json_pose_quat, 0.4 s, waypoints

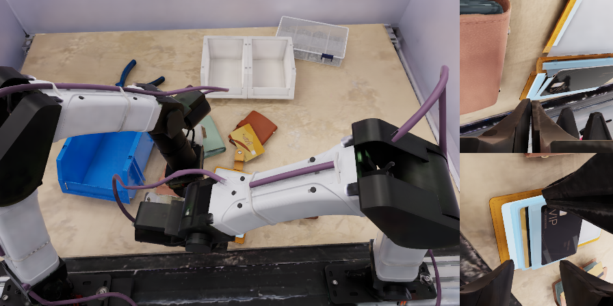R 125 -10 52, 48 2 -88, 85 -24 46, 46. L 175 41 37, -21 -28 -94, 2 -96 28, 0. Camera -119 -15 702, 53 -2 -85, -4 -100 0
{"right": {"position": [0.125, -0.010, 0.052], "rotation": [0.146, 0.761, 0.600, 0.200], "gripper": 0.046}, "left": {"position": [0.175, 0.041, 0.037], "rotation": [0.144, 0.984, -0.005, -0.108], "gripper": 0.000}}

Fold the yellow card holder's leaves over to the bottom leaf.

{"right": {"position": [0.128, -0.018, 0.058], "rotation": [0.178, 0.766, 0.587, 0.191], "gripper": 0.047}, "left": {"position": [0.206, 0.011, 0.049], "rotation": [0.192, 0.980, -0.011, -0.045]}}
